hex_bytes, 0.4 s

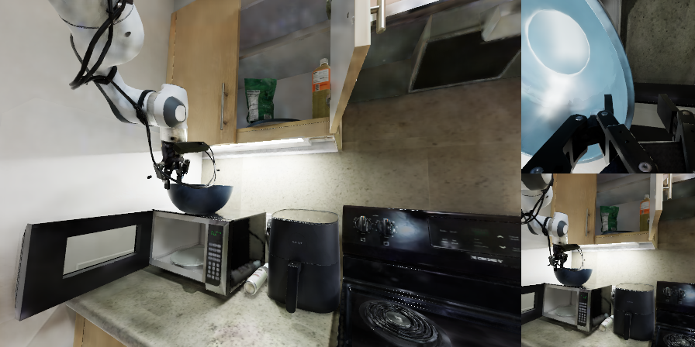R -334 -3 705, -11 93 36, -43 28 -86, 50. Camera 399, 0 -8 100, 100 -3 0

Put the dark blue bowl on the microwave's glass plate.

8017FC82F7FA80A7FD6EB
